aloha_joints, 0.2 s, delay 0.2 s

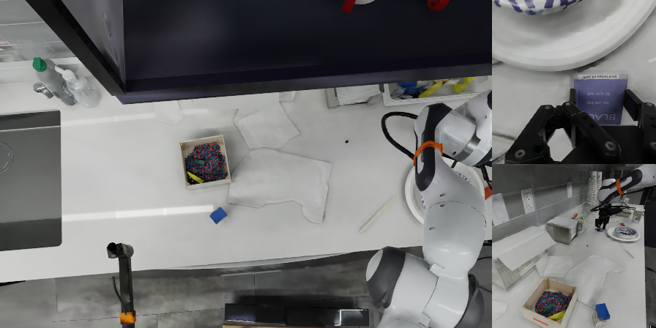R joints -23 49 -5 -73 4 122 -11, 674 -332 7, 0 -1 -100, 30 95 -1, 64. Camera 346 223 1296, 18 1 -98, 4 -100 0
[-0.400, 0.859, -0.080, -1.266, 0.078, 2.131, -0.193, 0.72]

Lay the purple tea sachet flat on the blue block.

[-0.399, 0.836, -0.081, -1.262, 0.076, 2.101, -0.191, 0.26]
